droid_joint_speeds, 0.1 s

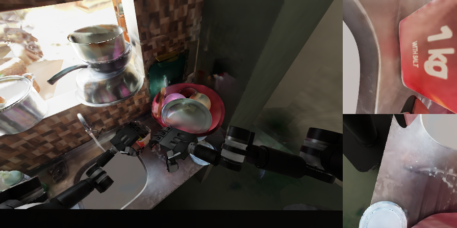R joints -48 83 17 -100 5 45 41, 412 14 183, -35 77 -54, 83 -1 -55, 112, tips -37 85 167, 53 202 220, 53 231 197, 53 250 165. L joints 51 83 158 25 152 -55 -20, 594 189 36, -10 -96 -25, -99 6 15, 51, tips -23 -98 157, -27 -150 164, -34 -172 141, -33 -189 112. Torso joints 121. Base. Camera 113 -1 862, 66 1 -75, 1 -100 -1

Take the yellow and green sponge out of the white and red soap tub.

[0.00, 0.00, 0.00, 0.00, 0.00, 0.00, 0.00, 0.04, 0.000, 0.000, 0.000, 0.000, 0.000, 0.000, 0.000, 0.000, 0.000, 0.000, 0.000, 0.000, -0.07, 0.19, 0.19, -0.49, -0.18, -0.41, -0.12, 0.58, 0.000, 0.000, 0.000, 0.000, 0.000, 0.000, 0.000, 0.000, 0.000, 0.000, 0.000, 0.000, 0.000, 0.000, 0.000, 0.00]
